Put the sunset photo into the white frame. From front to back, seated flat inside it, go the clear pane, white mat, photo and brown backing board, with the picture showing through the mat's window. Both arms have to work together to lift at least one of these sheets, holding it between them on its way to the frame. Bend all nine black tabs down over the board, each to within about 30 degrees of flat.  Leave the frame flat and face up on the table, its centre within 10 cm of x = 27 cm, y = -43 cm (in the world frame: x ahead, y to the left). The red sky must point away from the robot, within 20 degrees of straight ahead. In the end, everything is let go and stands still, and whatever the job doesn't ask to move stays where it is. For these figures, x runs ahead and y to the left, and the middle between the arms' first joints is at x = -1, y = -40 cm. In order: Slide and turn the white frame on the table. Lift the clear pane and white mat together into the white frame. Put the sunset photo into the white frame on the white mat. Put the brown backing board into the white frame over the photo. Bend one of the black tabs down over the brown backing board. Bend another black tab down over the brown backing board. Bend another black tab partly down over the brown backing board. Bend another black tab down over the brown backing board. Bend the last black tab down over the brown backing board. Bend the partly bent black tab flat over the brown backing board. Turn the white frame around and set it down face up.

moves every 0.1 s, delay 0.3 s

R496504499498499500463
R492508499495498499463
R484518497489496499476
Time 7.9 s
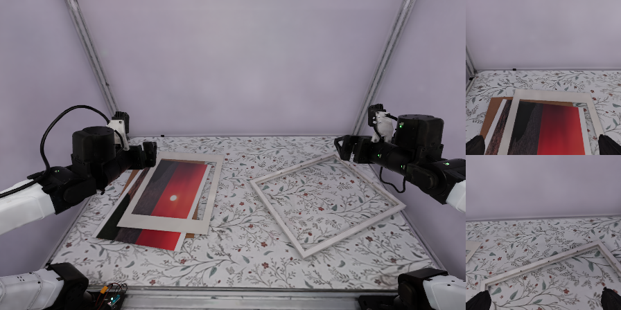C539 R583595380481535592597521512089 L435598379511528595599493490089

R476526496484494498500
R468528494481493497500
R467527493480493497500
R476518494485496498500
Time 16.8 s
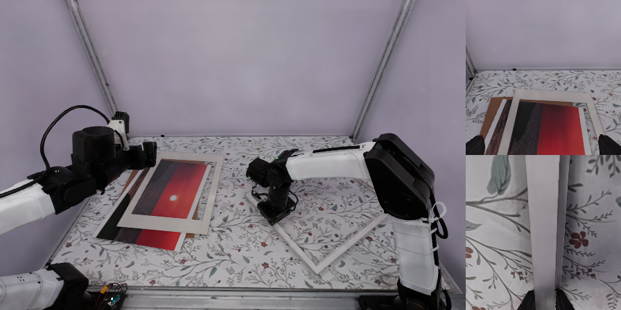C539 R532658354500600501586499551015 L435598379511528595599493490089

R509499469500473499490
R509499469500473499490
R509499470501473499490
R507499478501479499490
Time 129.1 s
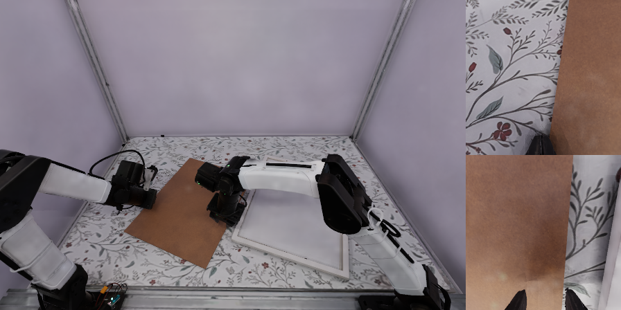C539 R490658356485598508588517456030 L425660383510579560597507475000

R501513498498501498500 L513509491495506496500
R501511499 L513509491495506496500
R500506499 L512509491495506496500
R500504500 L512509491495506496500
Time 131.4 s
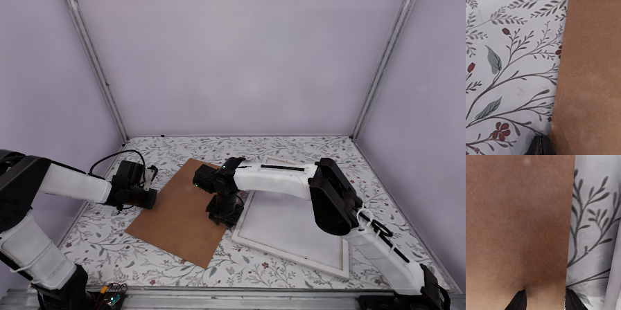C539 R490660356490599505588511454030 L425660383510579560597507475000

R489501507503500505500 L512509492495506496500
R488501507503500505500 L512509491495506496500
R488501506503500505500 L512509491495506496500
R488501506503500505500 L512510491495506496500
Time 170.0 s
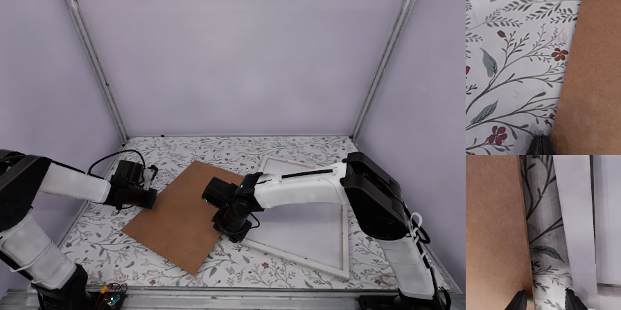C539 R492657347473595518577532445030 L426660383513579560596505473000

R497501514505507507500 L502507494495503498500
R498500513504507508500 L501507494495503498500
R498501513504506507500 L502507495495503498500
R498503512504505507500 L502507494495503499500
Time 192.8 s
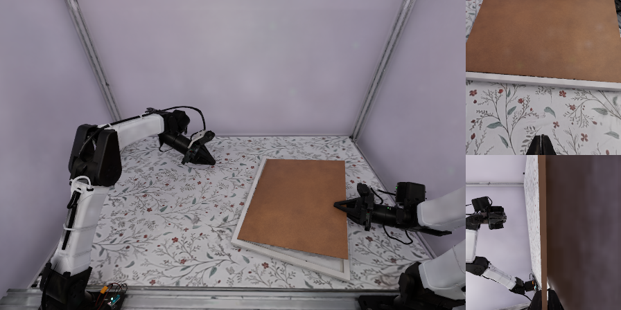C539 R579641360415525547520597486002 L480630397583550475473497404000

hold
hold
hold
hold
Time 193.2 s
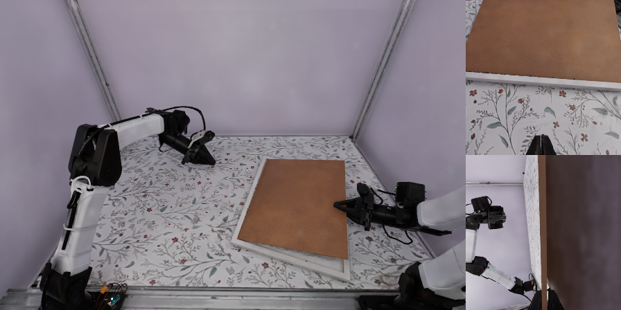C539 R579641361415525547521597486002 L480630397583550475473497404000

hold
hold
R500500501
R500501502
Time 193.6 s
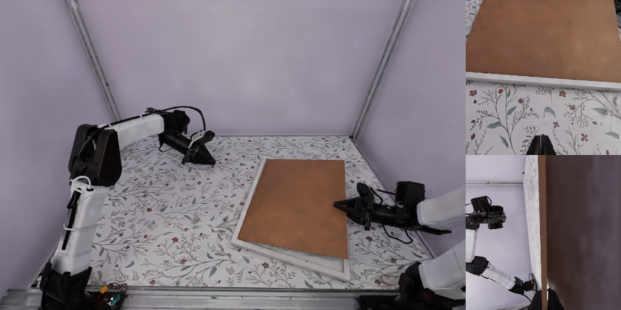C539 R579641361415525547521597486002 L480630397583550475473497404000

R499500503
R499501503
R499500503
R499500503
R500500502
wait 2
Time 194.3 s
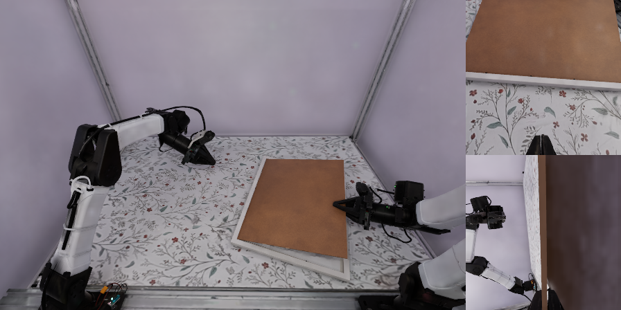C539 R579641361415525546521597486002 L480630397583550475473497404000

hold
hold
hold
hold
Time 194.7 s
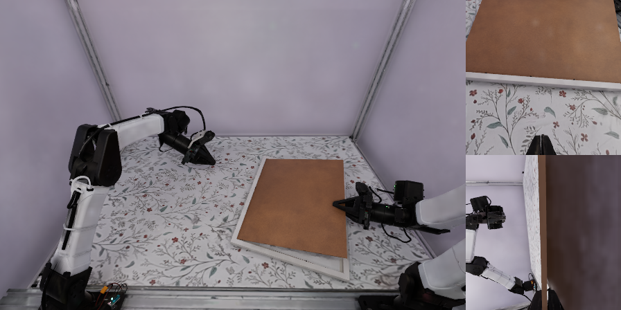C539 R579641361415525546521597486002 L480630397583550475473497404000

hold
hold
hold
hold
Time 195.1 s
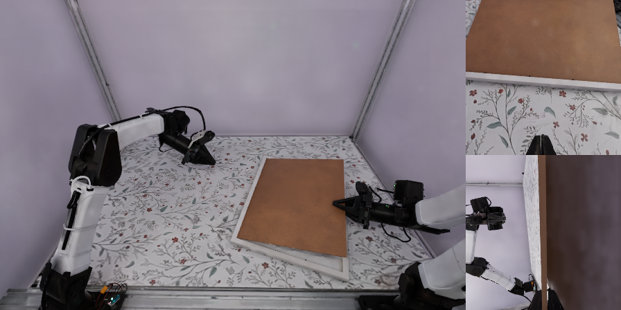C539 R579641362415526547521597486002 L480630397583550475473497404000

hold
R502504500496500493540
R504507501492500487540
R504508501488500481540
R501506498487499478516
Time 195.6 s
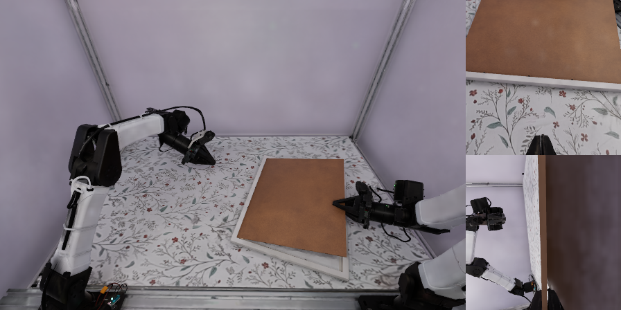C539 R579641362416526547522596485010 L480630397583550475473497404000

R498508493486499477512
R498510491484499477500
R500513491483500477500
R502514492483501476500
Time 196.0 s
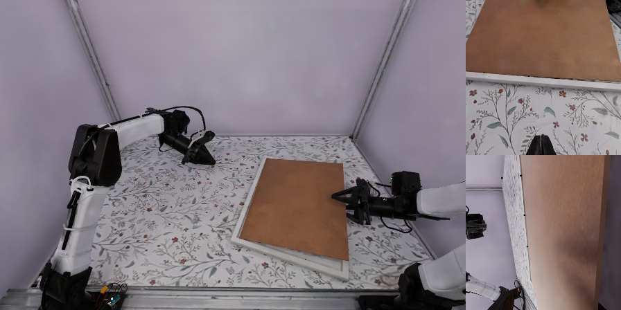C539 R580643365423546545540589476055 L480630397583550475473497404000

R504515491483501476500
R505515490483502476500
R507514491483502476500
R508516491482503476500
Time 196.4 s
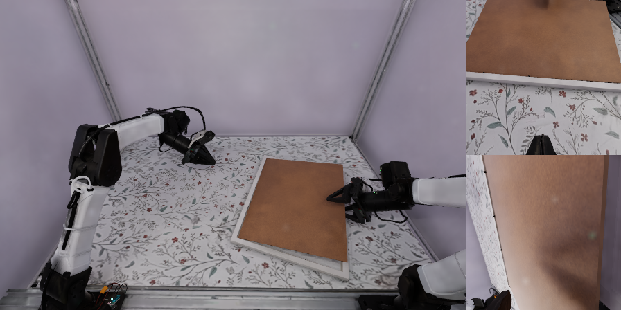C539 R579647364436568536559574466055 L480630397583550475473497404000

R509513490485503483500
R511508490489503489500
R513503489493503494500
R512500490495501497500
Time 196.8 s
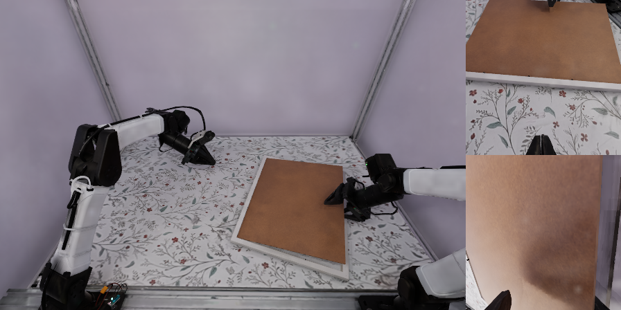C539 R579651364453584527573554458055 L480630397583550475473497404000

R509498492496500499500
R508496492
R507496491
R508496490498498500500
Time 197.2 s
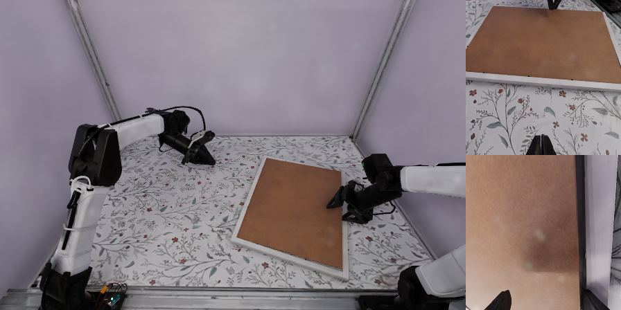C539 R583653362458587525574549453056 L480630397583550475473497404000

R507496489497498500500
R506496489497498500500
R503496489497497501500
R501496490497497501500
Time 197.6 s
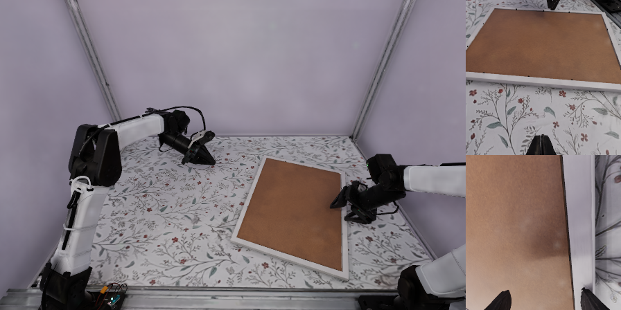C539 R585653362458587525574549453056 L480630397583550475473497404000

R500496490497498501500
R499496490497498501500
R499496491498498501500
R499496492
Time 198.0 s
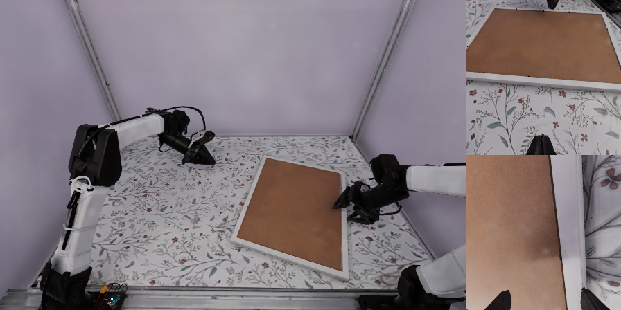C539 R586653362458587525574549453056 L480630397583550475473497404000

R499496493
R498496495
R498497497
R498498500
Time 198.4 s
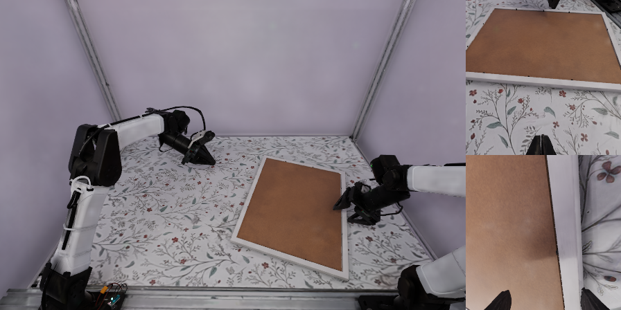C539 R587652361458588524574548453056 L480630397583550475473497404000

R499498501
R499499502
R500499502
hold
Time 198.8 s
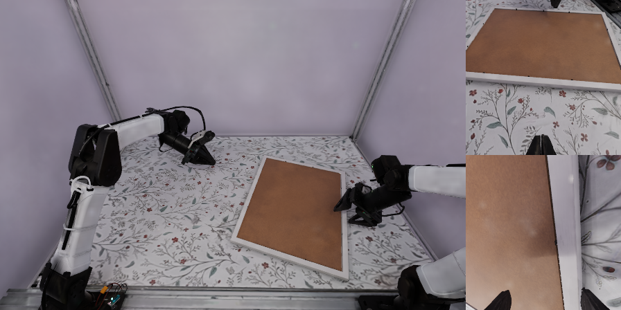C539 R586652359457588522574548453056 L480630397583550475473497404000

hold
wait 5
R500497502500500500460 L504504492500500503500
R500495502500500500460 L508508484500500506500
R500494501500500500460 L514511473500499510500
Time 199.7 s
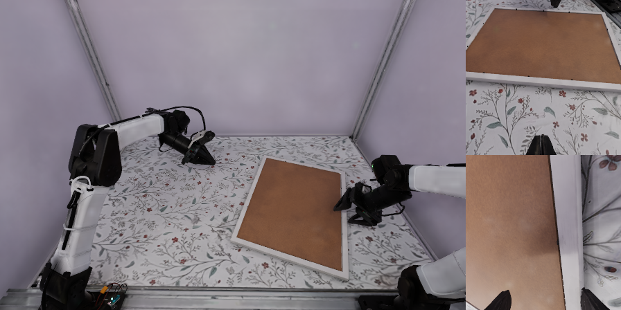C539 R586652359457588522574548453056 L480630397583550475473497404000

R500495498499500500483 L520506467502499512500
R499496495498500500491 L524500465504499513500
R497496492496500498500 L524500468506497513500
R494497490495500496500 L522505470505495513500
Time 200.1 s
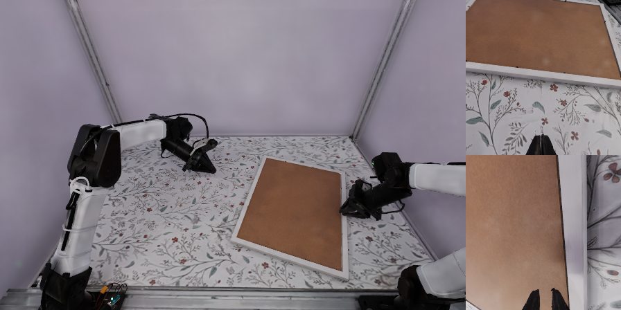C539 R586650361457587524574549454000 L482637389578556472474489404000

R493498488493501495500 L520510471505493513500
R495500488494501494500 L515505484505493509500
R494500484491502491500 L517504485506492507500
R491500480489502488500 L518503484507491507500
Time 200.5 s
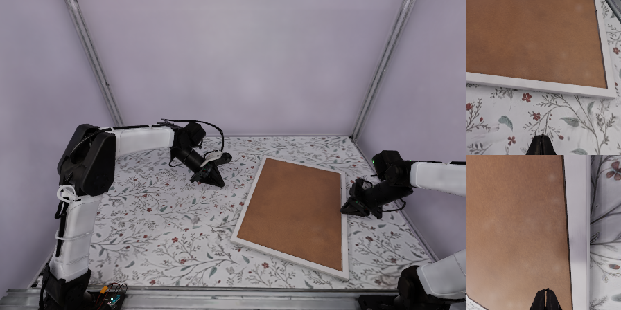C539 R585648360457587523575549455000 L489638376570566472474487404000

R487498477486502485500 L520506476507491508500
R493500480488503487500 L518501483507493505500
R495501478489505485500 L521500482508492503500
R496503476489506483500 L520502484508490503500
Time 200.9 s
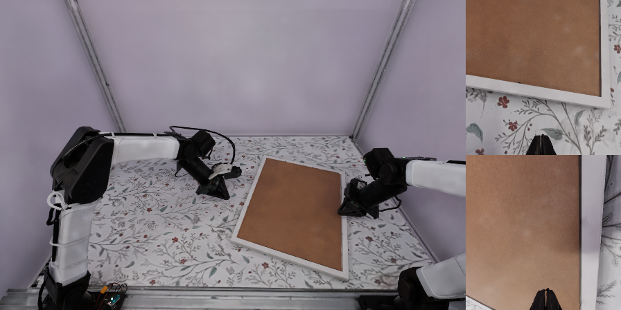C539 R581647357462591518579542455000 L492643367563573476480485403000

R491501472489505481500 L521505479508488503500
R496500479492505484500 L521500485508490501500
R497501479494506482500 L523500484508490500500
R496503476496507479500 L523501486509488499500
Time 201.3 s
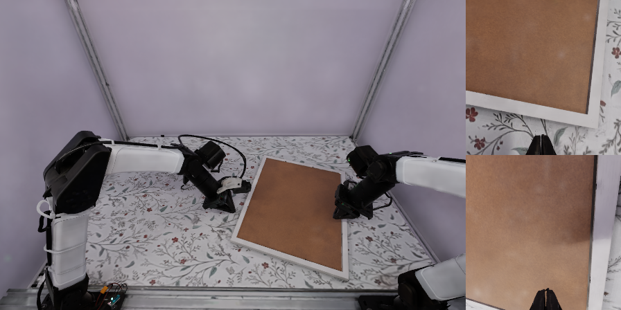C539 R575645353472595510583530453000 L497647357558579481485487402000

R492502474497505477500 L522502486509487499500
R489503471501505475500 L520505488508489499500
R490505471505507472500 L519505495507491497500
R488510469510507471500 L514505506507493496500
